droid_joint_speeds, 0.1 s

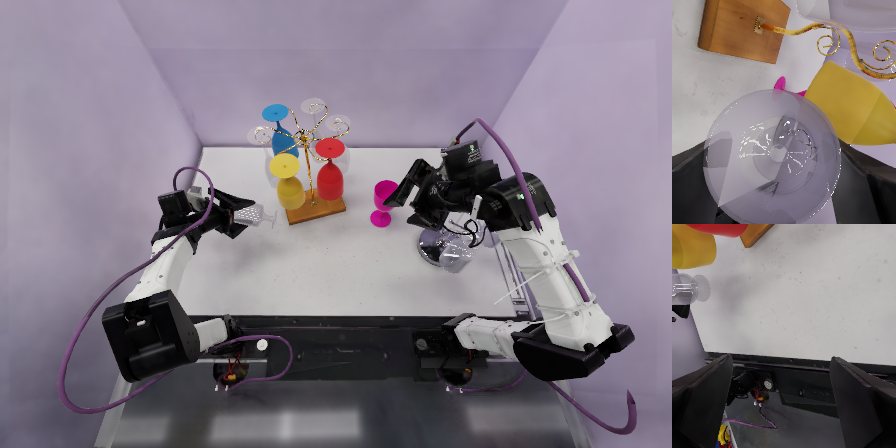R joints 26 74 97 -71 -6 53, 240 -134 336, 56 39 -73, -22 -78 -58, 74. L joints 18 73 45 -14 44 -58, 334 269 184, 73 -49 -48, 39 -27 88, 68. Camera -110 11 858, 51 0 -86, 0 -100 0

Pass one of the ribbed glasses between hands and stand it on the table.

[-0.90, -0.15, 0.12, -0.41, -0.07, -1.49, 0.18, 0.02, 0.34, 0.24, 0.25, -0.61, 1.04, 0.37]
